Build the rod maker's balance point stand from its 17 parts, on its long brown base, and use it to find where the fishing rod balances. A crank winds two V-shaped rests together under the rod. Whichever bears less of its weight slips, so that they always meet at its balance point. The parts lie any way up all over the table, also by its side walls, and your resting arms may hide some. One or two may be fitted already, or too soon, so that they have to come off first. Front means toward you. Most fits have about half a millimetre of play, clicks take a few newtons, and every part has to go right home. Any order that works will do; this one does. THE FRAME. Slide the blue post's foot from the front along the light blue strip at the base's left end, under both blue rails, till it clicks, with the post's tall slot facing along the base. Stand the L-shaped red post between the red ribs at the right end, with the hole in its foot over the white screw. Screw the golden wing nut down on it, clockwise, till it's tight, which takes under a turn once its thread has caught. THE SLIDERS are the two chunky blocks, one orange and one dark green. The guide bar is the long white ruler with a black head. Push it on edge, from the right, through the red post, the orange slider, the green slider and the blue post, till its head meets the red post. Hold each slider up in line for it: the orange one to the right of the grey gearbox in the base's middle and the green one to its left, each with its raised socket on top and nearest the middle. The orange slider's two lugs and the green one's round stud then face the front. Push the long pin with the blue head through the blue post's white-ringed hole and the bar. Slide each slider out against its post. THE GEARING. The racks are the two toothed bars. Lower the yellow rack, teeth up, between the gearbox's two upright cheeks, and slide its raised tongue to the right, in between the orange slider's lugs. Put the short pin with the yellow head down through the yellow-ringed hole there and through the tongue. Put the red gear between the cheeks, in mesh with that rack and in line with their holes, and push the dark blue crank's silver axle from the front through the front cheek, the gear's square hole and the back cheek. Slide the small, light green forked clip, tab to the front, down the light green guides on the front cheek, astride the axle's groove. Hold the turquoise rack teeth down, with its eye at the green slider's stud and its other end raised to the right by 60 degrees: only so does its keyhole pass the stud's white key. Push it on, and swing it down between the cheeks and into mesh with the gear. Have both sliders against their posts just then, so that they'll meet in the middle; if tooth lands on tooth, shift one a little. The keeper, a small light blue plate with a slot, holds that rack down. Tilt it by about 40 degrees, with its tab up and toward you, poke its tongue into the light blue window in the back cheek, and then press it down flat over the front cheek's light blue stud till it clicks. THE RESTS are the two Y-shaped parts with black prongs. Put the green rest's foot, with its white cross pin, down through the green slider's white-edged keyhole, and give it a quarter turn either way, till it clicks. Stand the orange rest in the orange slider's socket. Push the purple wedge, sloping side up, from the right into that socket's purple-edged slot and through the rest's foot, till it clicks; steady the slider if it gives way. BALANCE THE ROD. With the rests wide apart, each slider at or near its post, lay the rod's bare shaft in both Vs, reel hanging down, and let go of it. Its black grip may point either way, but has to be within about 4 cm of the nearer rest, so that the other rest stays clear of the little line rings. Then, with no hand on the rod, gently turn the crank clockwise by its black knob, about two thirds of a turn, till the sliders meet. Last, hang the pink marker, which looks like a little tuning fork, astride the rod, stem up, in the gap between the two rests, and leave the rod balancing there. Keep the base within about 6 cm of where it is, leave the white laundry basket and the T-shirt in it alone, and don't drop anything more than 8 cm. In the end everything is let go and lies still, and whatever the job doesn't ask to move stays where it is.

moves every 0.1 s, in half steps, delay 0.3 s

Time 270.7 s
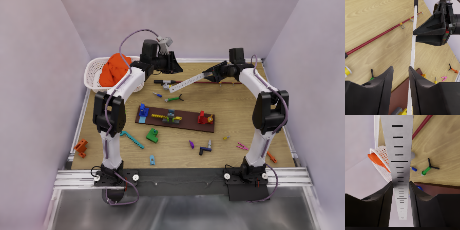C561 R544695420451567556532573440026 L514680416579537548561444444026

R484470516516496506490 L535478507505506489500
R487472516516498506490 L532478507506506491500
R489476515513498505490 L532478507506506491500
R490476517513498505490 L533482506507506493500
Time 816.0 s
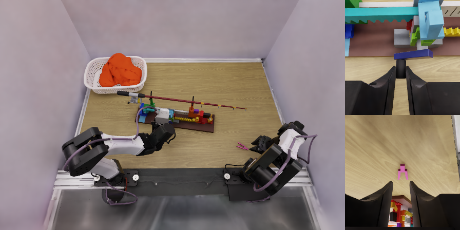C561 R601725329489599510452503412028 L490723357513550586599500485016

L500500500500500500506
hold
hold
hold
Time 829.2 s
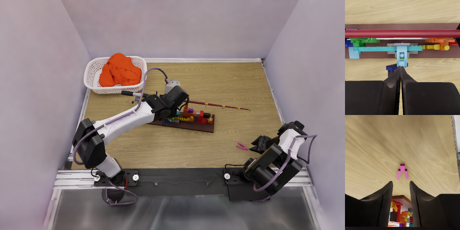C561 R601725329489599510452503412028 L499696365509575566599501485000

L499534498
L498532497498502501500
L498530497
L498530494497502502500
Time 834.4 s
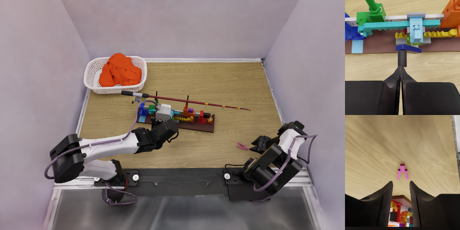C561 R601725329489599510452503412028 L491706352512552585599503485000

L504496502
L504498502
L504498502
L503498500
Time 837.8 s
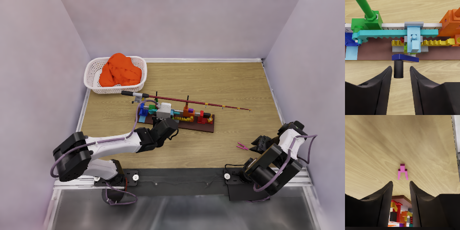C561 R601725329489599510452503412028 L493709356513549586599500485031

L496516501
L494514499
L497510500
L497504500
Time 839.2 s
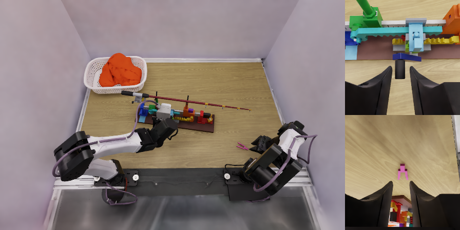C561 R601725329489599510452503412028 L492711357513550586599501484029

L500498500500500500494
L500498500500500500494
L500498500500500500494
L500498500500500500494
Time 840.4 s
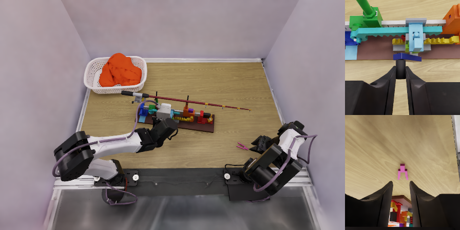C561 R601725329489599510452503412028 L492711357513550586599501484016

L512492499500500497500
L518490497
L525486497
L529484496
L532484497
L534488496
L538488495500500493500
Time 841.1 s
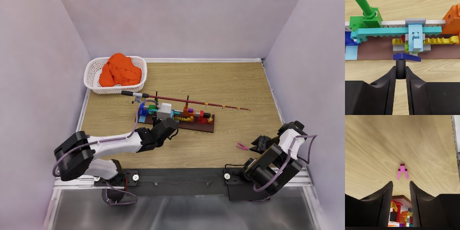C561 R601725329489599510452503412028 L493710357513550585599502484016

L537488496500500490500
L541488495499502488500
L547490494501502487500
L547490494501502487500
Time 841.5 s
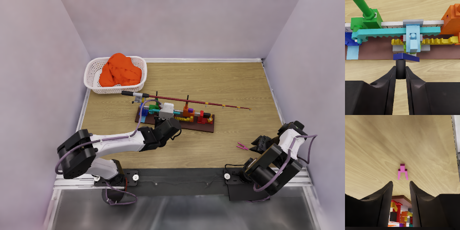C561 R601725329489599510452503412028 L493710356510551586599505486016

L553492492500504486500
L556492492500504483500
L557492491499504481500
L556492492499504478500
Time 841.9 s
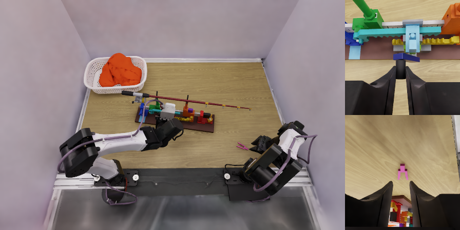C561 R601725329489599510452503412028 L493710356507551586599508487016

L556492492498506477500
L556492492497506475500
L556492492497506475500
L556492492497506475500
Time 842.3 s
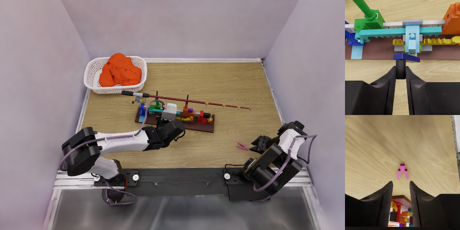C561 R601725329489599510452503412028 L494710356505550587599511488016

L553494492498506477500
L547498494498506480500
L537500496496506483500
L513502498498504494500
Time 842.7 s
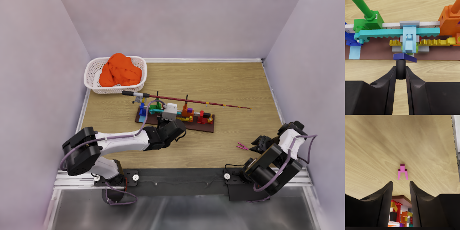C561 R601725329489599510452503412028 L496709356507549587599508488016

L494498502
L486496505502498506500
L486496505502498506500
L488496504502498506500
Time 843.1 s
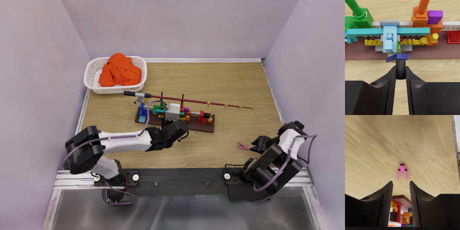C561 R601725329489599510452503412028 L502710355515551585599498484015

L488496504
L490496503
L490496503
L491498501
L493498500
L493498500
L499500498
L504504499
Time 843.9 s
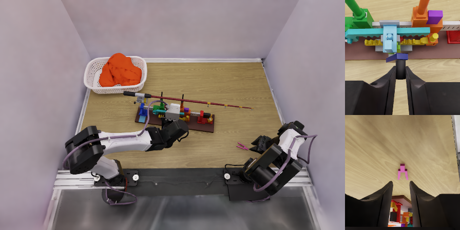C561 R601725329489599510452503412028 L502710355515551585599499484015

L510506497
L514510500
L519514499
L520518498
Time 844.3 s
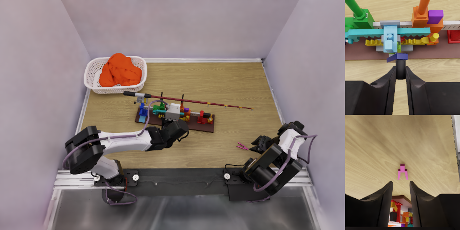C561 R601725329489599510452503412028 L502710355514551585599500484015

L522522497
L522526497
L523528498
L523530498500496497500
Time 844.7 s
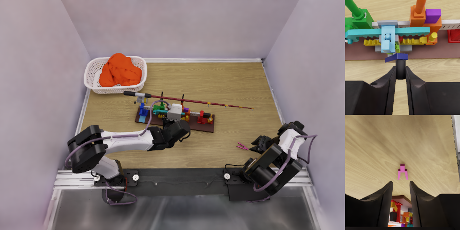C561 R601725329489599510452503412028 L503710355513551585599502484015

L520532498
L518534497
L513534498
L512534499
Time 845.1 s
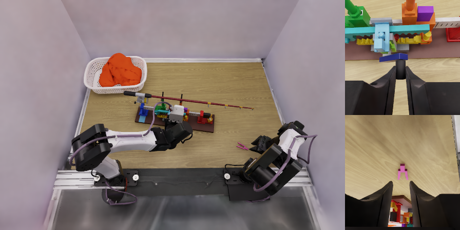C561 R601725329489599510452503412028 L506713355513551585599503483015

L509536499
L506536498
L504536499
L502538499
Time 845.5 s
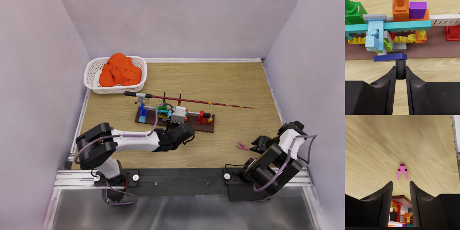C561 R601725329489599510452503412028 L507715355513551585599503483015

L500540500
L497542500
L496542501
L493542500
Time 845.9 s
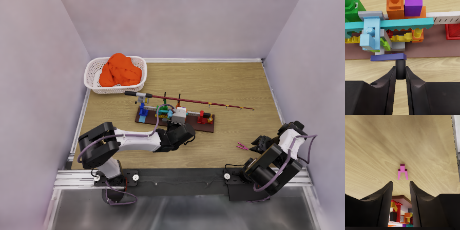C561 R601725329489599510452503412028 L507716355513551585599503483015

L491542501
L488544501
L487546499
L486546498
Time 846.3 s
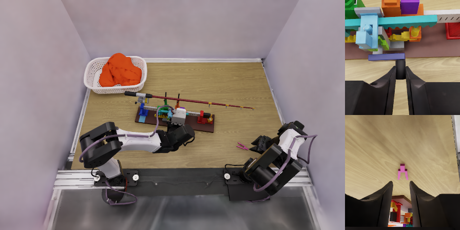C561 R601725329489599510452503412028 L508718355514550585599501483015

L484546499
L482546498
L479548498498496504500
L476548497497496507500
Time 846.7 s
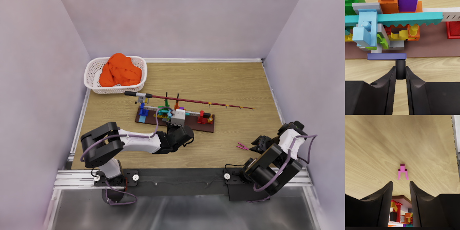C561 R601725329489599510452503412028 L508720355514549586599500483015

L472550498497496510500
L469548498495496511500
L468550496495496513500
L463552497493496515500
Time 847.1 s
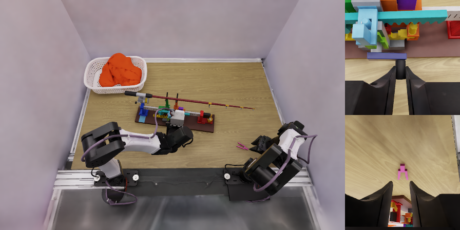C561 R601725329489599510452503412028 L507721355515549586599499484015

L465550496493496515500
L465548496495496513500
L467546494495496513500
L468546496495496513500
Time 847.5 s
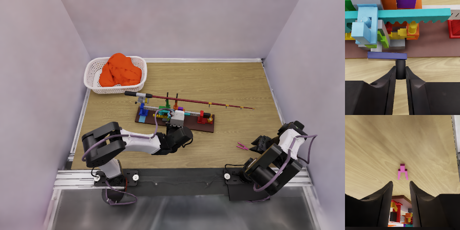C561 R601725329489599510452503412028 L507722355514549586599499484015

L468546496495496513500
L466546497495496513500
L469540495495498513500
L478526496497498510500
L484520494496500508500
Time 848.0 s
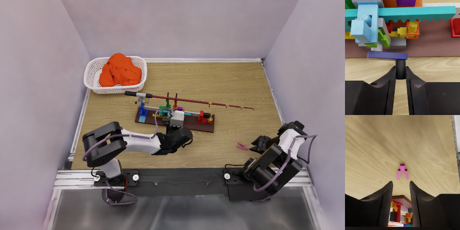C561 R601725329489599510452503412028 L506724355513550586599501485015

L483520493496500508500
L484518494496500508500
L484518494496500508500
L483518493497500510500
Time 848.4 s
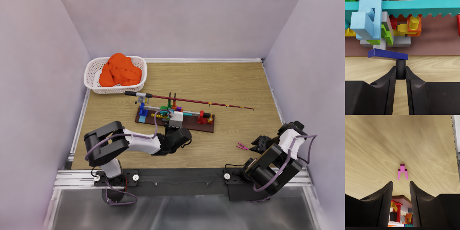C561 R601725329489599510452503412028 L505725355512550586599501485016

L484518494497500510500
L484518494497500510500
L484518494497500510500
L484518494497500510500
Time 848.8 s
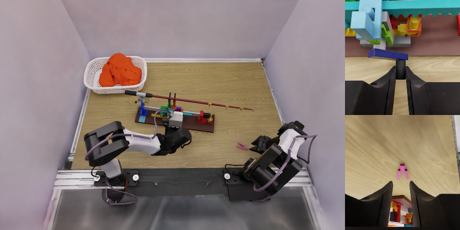C561 R601725329489599510452503412028 L505725355513549586599501485016

L484518494497500510500
L490510497498500504516
L500500500500500500516
L503498500500500500513
L513484505
L515482504503500493500
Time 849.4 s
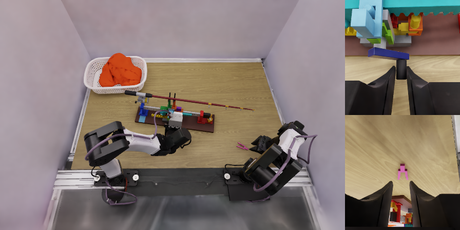C561 R601725329489599510452503412028 L503727354511551585599503485030

L515482504503500493500
L515482504503500493500
L515482504503500493500
L513482505503500493500
L513484505503500493500
L513484505503500493500
L512484504503500493500
L510488503
L506492501
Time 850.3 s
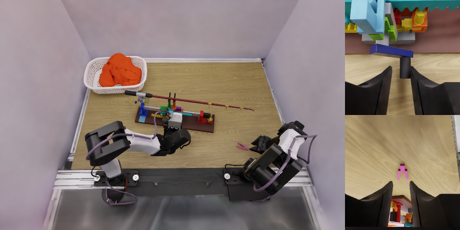C561 R601725329489599510452503412028 L504727355511551586599503485031

L504494502
L503494500
L503494500
L503494500
L503496500
L503496500
hold
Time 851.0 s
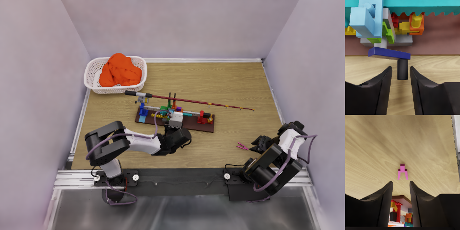C561 R601725329489599510452503412028 L504726355512550586599502485031

hold
hold
R500516500497500500500 L500494486
R498532501494500499500 L498488470
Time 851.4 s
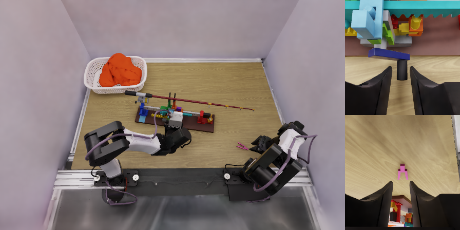C561 R601725329489599510452503412028 L505725355512549586599501485031

R496548501 L494478457
R496556505 L488472449
R503548508 L479452461506500505500
R508538511501502492500 L475434476513502505500
R511524512503502490500 L476440490513502505500
R509518509501500492500 L471440501523508505500
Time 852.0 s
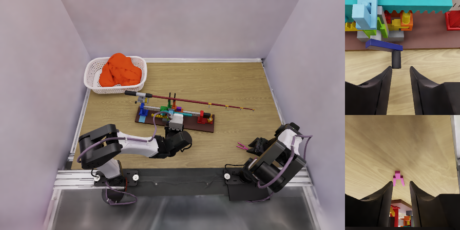C561 R598732328485599506453498412028 L507720348518549585598496482031

R508512504 L467448506533514508500
R506510501 L469468505529512514500
R503508498 L471464508531510510500
R503508498 L481462511530506508500
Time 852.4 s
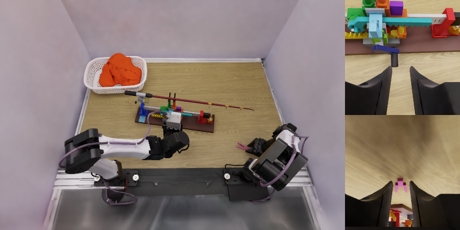C561 R599734329487599508453501412028 L506707348524540589597492477031

R503508498 L475468510527506507500
R503504498 L477472509525504507500
L481478508520502508500
L484488509514500510500
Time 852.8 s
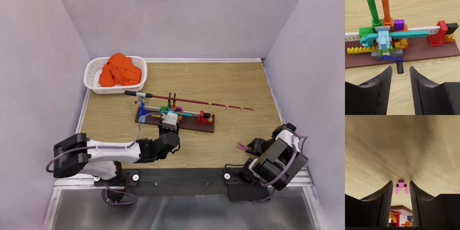C561 R599735329489599507453501412028 L503701349529527592596495471031

L486496508510500510500
L485500506507500510500
L485500506505500511500
L483502507505498511500
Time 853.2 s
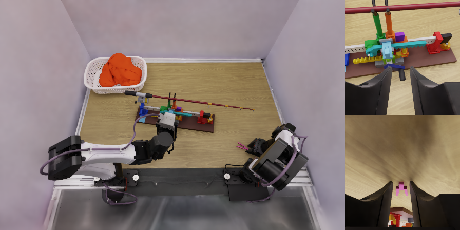C561 R600735329489599507452501412028 L503695349532519593595496468031

L486506508504498512500
L487512506503498510500
L489514505501498509500
L491516504501498509500
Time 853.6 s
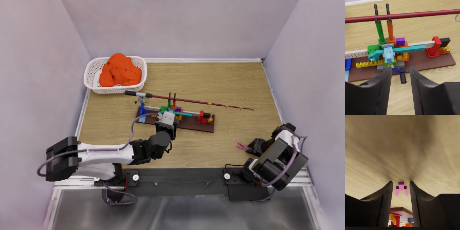C561 R600735329489599507452501412028 L502692350533516593595497468031

L491516504500498507500
L491518504499498508500
L490518503499498508500
L491518501499498508500
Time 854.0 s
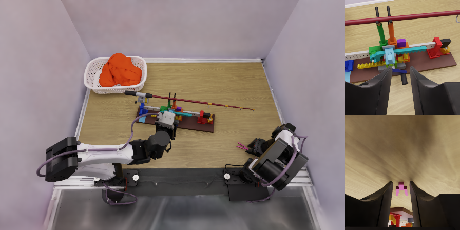C561 R600735329489599507452501412028 L502691350532516593595497468031

L493518500499500508500
L494516499500500507500
L496512501
L498506501
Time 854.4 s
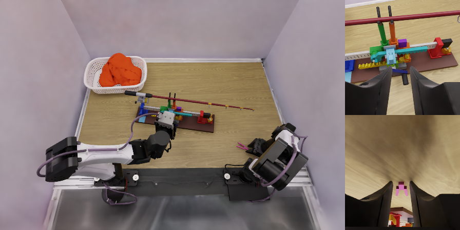C561 R600735329490599507452501412028 L501692350532516593595498468031

hold
hold
hold
hold
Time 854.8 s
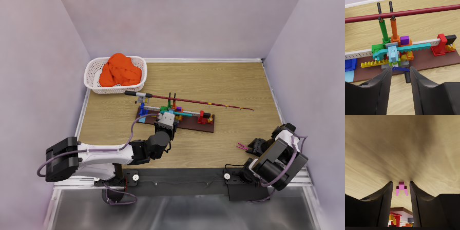C561 R600735329490599507452501412028 L500694350531517593595501468031

hold
hold
hold
hold
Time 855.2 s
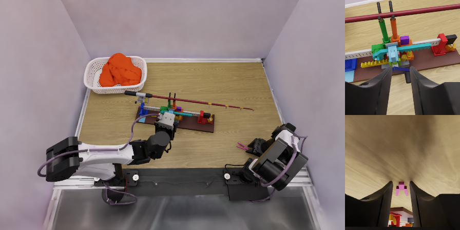C561 R600735329490599507452501412028 L500694350531517593595501468031

hold
R498500501501500502472
R498500501501500502472
R498500501501500502483
R498500501501502502492
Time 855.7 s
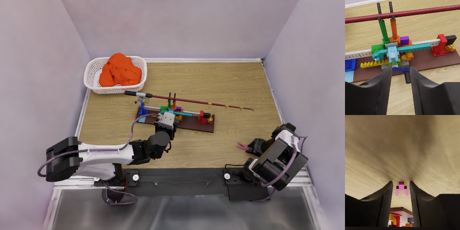C561 R600735329490599507452501412017 L500694351531517593595501468031

R500500500501502502492
R500500500500502500492
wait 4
R500492500
R500484500
R501476502
R501470502
R503474505
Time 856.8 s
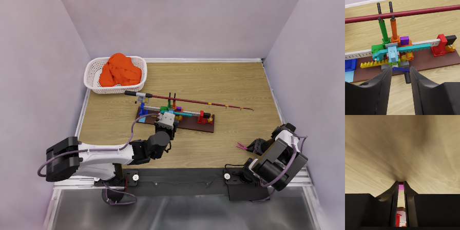C561 R600735329490599507452502412008 L500694351531517593595501468031

R507478507
R507486507
R509488509
R510486510
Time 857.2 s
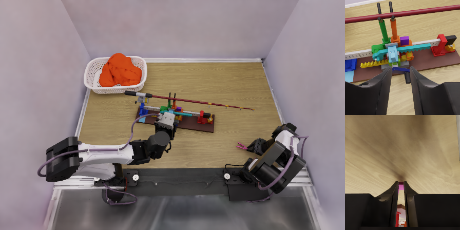C561 R599733328489599507452501412008 L500694351531517593595501468031

R510488510
R510490510
R505494507
hold
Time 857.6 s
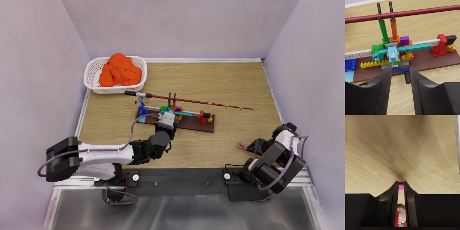C561 R599732329490599507452501412008 L500694351531517593595501468031

hold
hold
hold
R502484503501498502492
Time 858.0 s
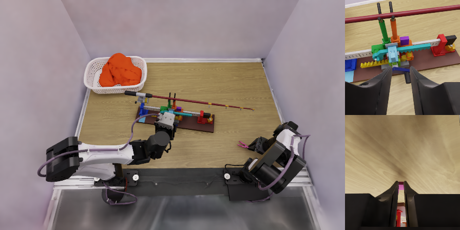C561 R600731330490599508452502412008 L500694351531517593595501468031

R505466507503496500492
R509436516507488500492
R508414519510478500492
R503400522516464501492
R495396521518456502492
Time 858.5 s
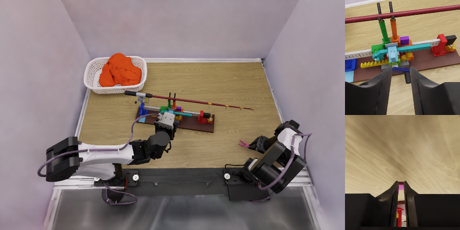C561 R602727331491599508452503412008 L500694351531517593595501468031

R486406518518448502492
R482414516517444503492
R477422516517442500492
R475426520519438499492
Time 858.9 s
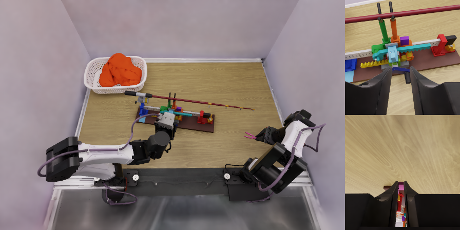C561 R604710337492598517466513407009 L500694351531517593595501468031

R470432524520438498492
R469436525522438497492
R468442528522438497492
R466442529524438495492
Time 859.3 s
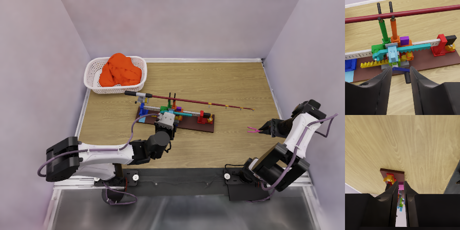C561 R603698341488597523491522403009 L500694351531517593595501468031

R463444531525438494492
R462448532525438494492
R458450535525440494492
R458452535527440493492
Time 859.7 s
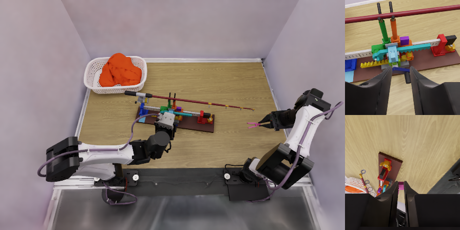C561 R600688345484594529517532407009 L500694351531517593595501468031

R455454537527440493492
R452456536529442492492
R449456539530442494492
R447458540530442494492
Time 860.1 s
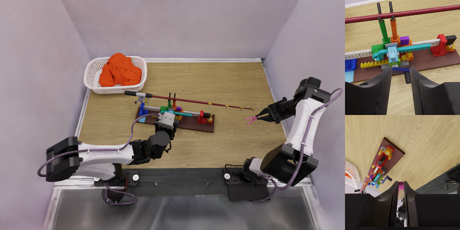C561 R594681350479591535543541419009 L500694351531517593595501468031

R444458542531442495492
R440458543533442494492
R436460541534442496492
R433460543537444496492
